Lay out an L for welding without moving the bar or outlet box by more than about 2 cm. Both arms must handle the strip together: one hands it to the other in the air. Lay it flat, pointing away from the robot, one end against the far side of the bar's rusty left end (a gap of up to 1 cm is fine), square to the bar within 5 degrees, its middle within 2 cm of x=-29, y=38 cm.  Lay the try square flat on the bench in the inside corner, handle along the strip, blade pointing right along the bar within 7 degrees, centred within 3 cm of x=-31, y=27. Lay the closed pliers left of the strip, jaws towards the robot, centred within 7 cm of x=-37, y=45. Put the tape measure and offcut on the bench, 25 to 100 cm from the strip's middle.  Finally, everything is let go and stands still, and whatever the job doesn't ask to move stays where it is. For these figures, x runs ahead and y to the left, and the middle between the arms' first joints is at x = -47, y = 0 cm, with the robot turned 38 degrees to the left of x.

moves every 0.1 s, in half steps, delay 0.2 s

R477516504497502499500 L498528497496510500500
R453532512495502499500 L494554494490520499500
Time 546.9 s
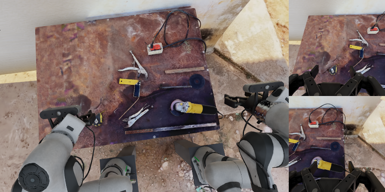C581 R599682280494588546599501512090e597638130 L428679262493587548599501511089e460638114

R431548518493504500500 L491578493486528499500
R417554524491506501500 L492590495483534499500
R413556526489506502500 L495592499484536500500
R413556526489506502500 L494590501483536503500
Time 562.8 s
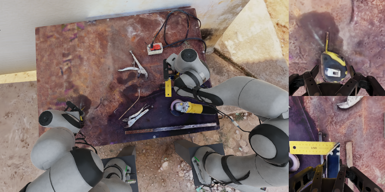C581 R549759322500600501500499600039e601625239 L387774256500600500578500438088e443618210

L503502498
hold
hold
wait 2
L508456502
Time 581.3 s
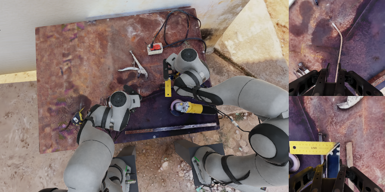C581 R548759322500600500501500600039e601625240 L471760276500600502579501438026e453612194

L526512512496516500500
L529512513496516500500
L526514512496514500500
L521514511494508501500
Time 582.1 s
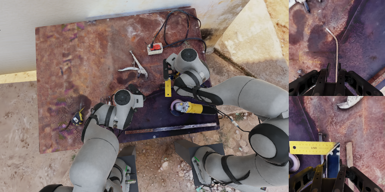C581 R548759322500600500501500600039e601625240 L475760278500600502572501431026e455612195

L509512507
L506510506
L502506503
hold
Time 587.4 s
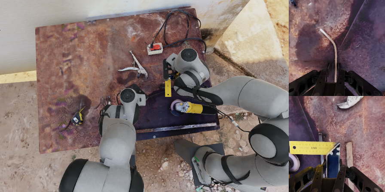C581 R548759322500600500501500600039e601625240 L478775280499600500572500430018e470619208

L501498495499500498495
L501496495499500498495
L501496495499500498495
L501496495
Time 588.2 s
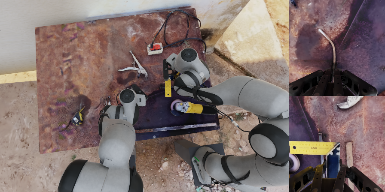C581 R548759322500600500501500600039e601625240 L478774280500600500572500430004e469618207

L487444510
L482426513
R479500480500486500490 L463430532
R459500462500472500490 L449446547
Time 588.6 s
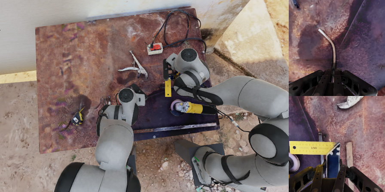C581 R548759322500600500501500600039e601625239 L477771280501600500571499430004e467617206

R438500444498460501490 L433472559
R429498435498452501490 L422490568500500507495
R430496434500448500490 L418502573498502508495
R431494436500448500490 L415510576498500508495
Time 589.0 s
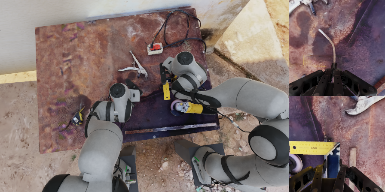C581 R543760317500600500490500599039e600625239 L471762285504600500572498431004e460614201

R434494437500448500490 L416518581499500510495
R434494440501448502490 L415524584497500511495
R435494441501448502490 L416526585497500511495
R433494442501448502490 L416528585495500510495
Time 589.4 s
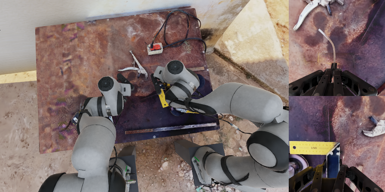C581 R532760307500600499466501594039e597623237 L460760293505600502572498430004e459615204

R433494442501448502490 L416526585495500510495
R430494442501448502490 L418528584496502509495
R430494442501448502490 L419528586496502509495
R428494443501448502490 L419528583496502509495
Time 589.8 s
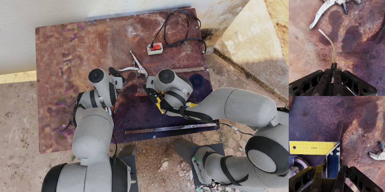C581 R522760297500600499444501583039e594623236 L448760303504600502572498431004e460618211

R429494444501448502490 L422530584495500508495e502554585
R427494444501448502490 L422530584495500508495e498558585
R427494444499448503490 L422532584495500508495
R424494443498448501490 L419534583494502506495
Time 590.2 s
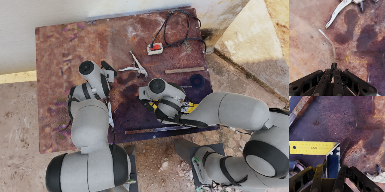C581 R512760287501600500426500567039e591622235 L437759312503600502572500431004e459622218

R423496441497448502490 L437558570494502506495
R420498441497448502490 L453584558494502506495
R419500439494448501490 L474594541494502506495
R419502439494448501490 L487592529495502508495
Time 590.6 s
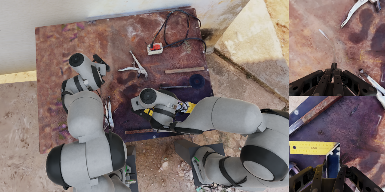C581 R502759278501600502412500547039e587622234 L426760321503600503572500431004e457627226

R416502438491448501490 L491574524495502508495
R414502442491450501490 L493558523497500507495
R411506444491450501490 L492542521499500505495
R408510443489450502490 L491536520499500505495
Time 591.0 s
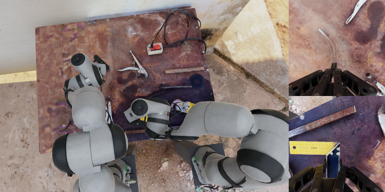C581 R492759267501600504402500521039e582623234 L425768323503600500572498430004e457632232

R418530453489456502490 L490532518500502507495
R432544464489466502490 L490534518500502507495
R450550479489476502490 L491534517499502505495
R463554489489484502490 L490534515497502507495
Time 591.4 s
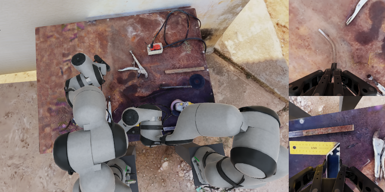C581 R483760259501600504400501502039e578626237 L425769323503600501572498431004e457633233

R470550497489490502490 L491532512497500507495
R472544500492492502490 L492528510
R472538500492494502490 L494520506
R471534499493496504490 L498508501
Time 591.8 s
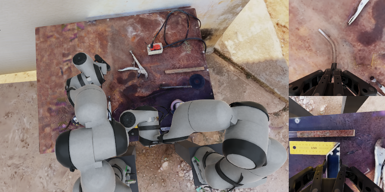C581 R481767257501600503400502495039e575630241 L424771325501600500571499430004e457635234

R473526498493496504490
R474524495493498504490 L503492498
R474524492495498503490 L502490496
R474524492495500503490 L503492493
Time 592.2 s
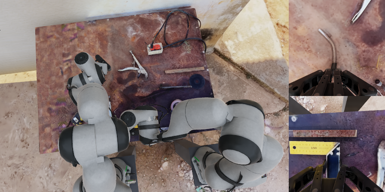C581 R481770256501600502400501493039e574632243 L423774326500600500571500430004e458638237

R476524491495500503490 L503492493
R475522494495500503490 L502492492
R476518496494502501490 L500492493
R476516496492502502490 L500492493
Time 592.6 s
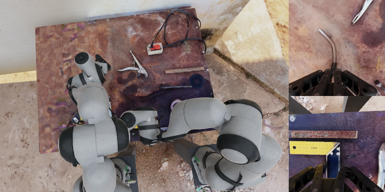C581 R481772256501600503400501492039e573632243 L424774326500600500572500430004e458638237

R477514497493502504490 L500494493
R476514498495502503490 L502494492
R476512498495502503490 L501496490
R478512499494502501490 L502498492
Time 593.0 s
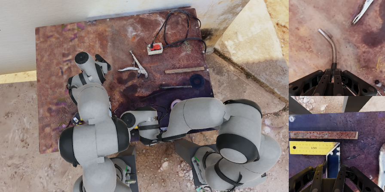C581 R481772255501600502400501492039e572633244 L423773327499600500572501431004e458637236

R485510498 L500500493
R493508500
hold
R505498501
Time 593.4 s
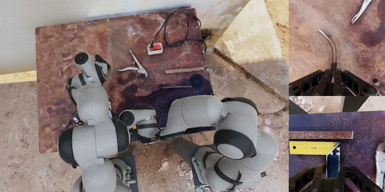C581 R478774255499600500400499493039e572635246 L424773325500600500572500431004e458637236

R505494501
R505494501
R504494500
R505494501
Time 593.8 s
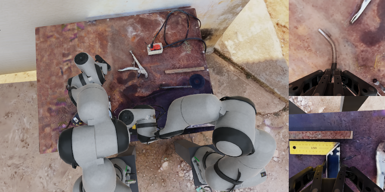C581 R477775255500600499400500494039e571637247 L424773325500600500572500431004e458637236

R505494501
R504494502
R504492502
R504492502
R504494502503498501522 L501500502500502500521
R504494500503498501522 L501500502500502500521
R503498498500498500522 L501500502500500500521
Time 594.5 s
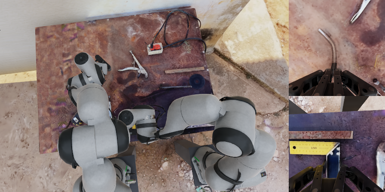C581 R477774255500600499400500493039e571636247 L424773325500600500572500431004e458637236

R504500495500498500514 L501500502502500499510
R506504494
R506504494
R505504497
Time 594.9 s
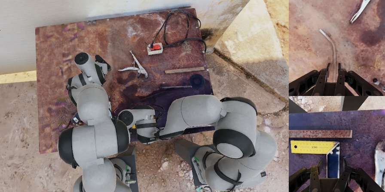C581 R477773256500600500400500493061e571636246 L424773325500600500572500430025e458637236

hold
hold
hold
hold
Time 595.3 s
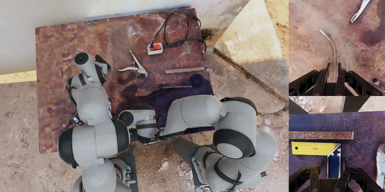C581 R478774255501600500400501492061e572635246 L424773325500600500572500430025e458636235

R507460508498504501500 L501452502502500499508
R515418514498508501500 L501406502502500499508
R529418522496514500500 L500382500500500500540
R547432528496518498500 L500374493497500499540
R557458529496520498500 L500382488496498500540
R543478514495516499500 L500420488497496502540
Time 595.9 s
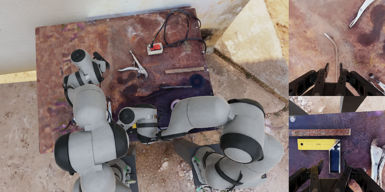C581 R479766258499600500400499496061e576632243 L424762327501600502571501429041e458632231

R546488519491520501500 L501458490495496503528
R550492526489526502500 L499490491496496505515
R559492540489530502500 L498506492496496505500
R564492548490532503500 L498508492496496505500
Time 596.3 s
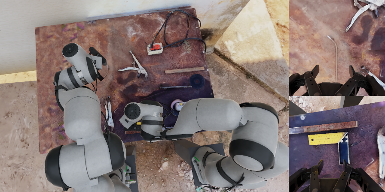C581 R488762264501600500400501506061e581627240 L424748326502600502570500429088e456626224

R562490549490534506500 L495506496496496505500
R561490547490534506500 L495504499496496505500
R561490547492534507500 L496504500
R561490547492534507500 L497504502
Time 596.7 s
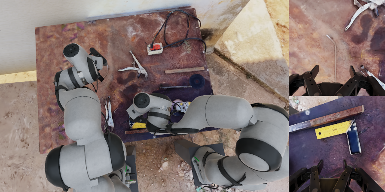C581 R500763273501600496402502522061e587625239 L424749325501600501571500430088e456626224

R558488547492534507500 L497504502
R559488548492534507500 L496504505
R559488551492534507495 L496504505
R559490551492534507495 L497504507
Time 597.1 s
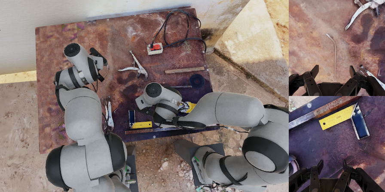C581 R510763280499600494407502536061e592624238 L424749325500600500572500430088e457626224

R558492554495534508495 L499502505
R558492554495534508500 L499500505
R559494556495534508500 L500498504
R559492556493534509500
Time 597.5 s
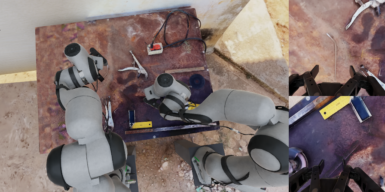C581 R520762289497600492414502551056e596623237 L424750325500600499572500430088e457626225

R558492558493534509500
R558490561496534509500
R555490565496534509500
R553490566496536509500
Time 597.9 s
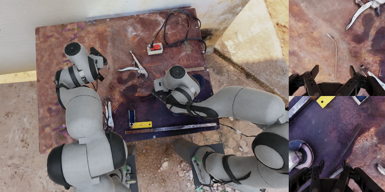C581 R532763297494599490423502564056e601623236 L424749326500600499572500430088e457627225

R554488568495536510500
R553488569495536510500
R553490569495536510500
R552492567495536510500
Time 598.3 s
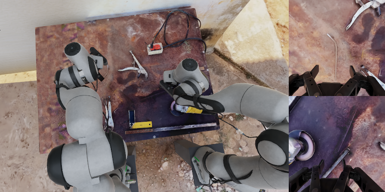C581 R543762305491599491435501576056e604623236 L424749326500600499572500430088e457627225

R549496566494536513495
R548498565494536513495
R546500566492536514500
R546502568492538514500
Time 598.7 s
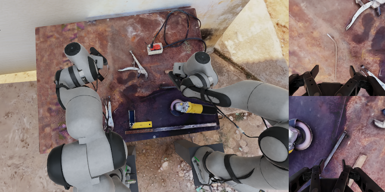C581 R555761314488599493447500585053e608624236 L424749326500600499572500430088e457627225

R544506569490538515500
R543508568489540516500
R543510568490540518500
R539512565490538518500
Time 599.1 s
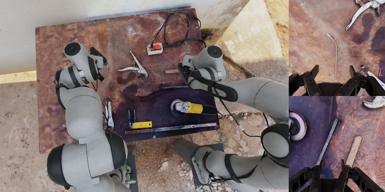C581 R566760323485599495461498592051e611625236 L424749326500600499572500430088e457627225

R522512552490532515500
R513512546490528515500
R508512540490526515500
R505512536492524514500
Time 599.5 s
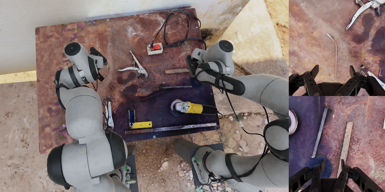C581 R576760331482598497474498597051e615627238 L424749326500600499572500430088e457627225

R506512534491522512500
R502512531491520512500
R494512525491516512500
R492512521491514512500
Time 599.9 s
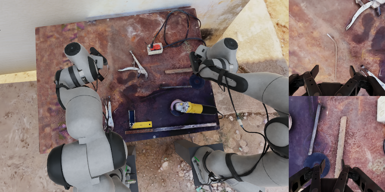C581 R580760335480598499482498598051e616629240 L424749326500600499572500430088e457627225

R492514521491514512500
R494514522491516512500
R497514523491516512500
R494514522493514511500
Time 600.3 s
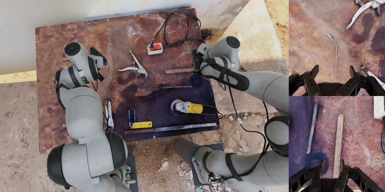C581 R582760337480598499485498599051e617629240 L424749326500600499572500430088e457627225

R490514518493512511500
R485514514493512511500
R483514510493510511500
R483514510493510511500
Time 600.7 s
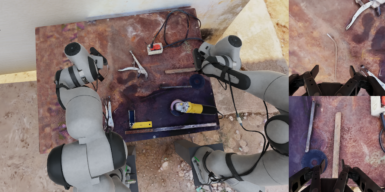C581 R583760338479598500487497599051e618630241 L424749325500600499572500430088e457627225

R483514510493510511500
R485514509493508511500
R489512509495504508500
R491508505498502504500
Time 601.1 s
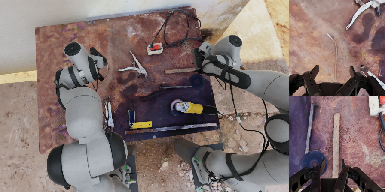C581 R582760339477597499490499599051e618631242 L424749325500600499572500430088e457627225

R495502503
R496496498
R498494497
R498492497
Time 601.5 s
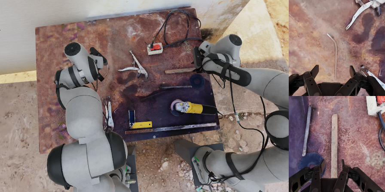C581 R581762340474596498492500600051e620633244 L424749325500600499572500430088e457627225

R500494496
R502496496
R504496495
R504496495
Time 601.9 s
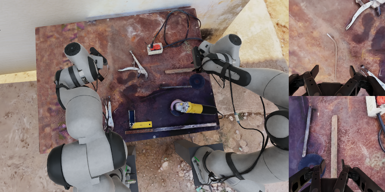C581 R581762340473596498492500600051e620633244 L424749325500600499572500430088e457627225

R504496495
R504496495
R504498495
R504500495
R501502495
R501504495
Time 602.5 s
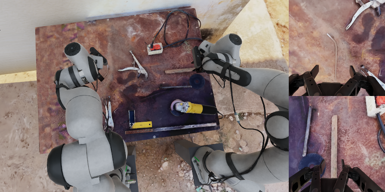C581 R581761340474597498491500600051e620633243 L424749325500600499572500430088e457627225

R502504496
hold
hold
hold
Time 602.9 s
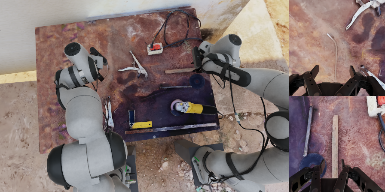C581 R581761339474597497491501600051e619633243 L424749325500600499572500430088e457627225

hold
hold
hold
hold
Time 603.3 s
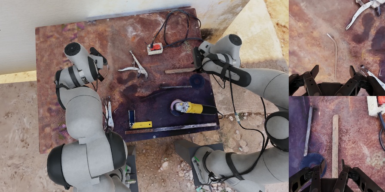C581 R581762339475597497491501600051e619633243 L424749325500600499572500430088e457627225

R493520504
R490536503
R488546503
R486550504
R485548507
R487546510
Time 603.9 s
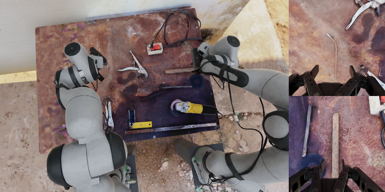C581 R581764339476597498492500600051e618633244 L424749325500600499572500430088e457627225

R490542511
R490540511
R493534511
R493532511
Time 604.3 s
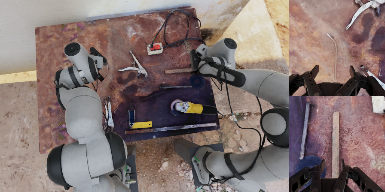C581 R579768338475597498492500600051e618635246 L424749325500600499572500430088e457627225

R493530511
R493530511
R493530511
R496528512
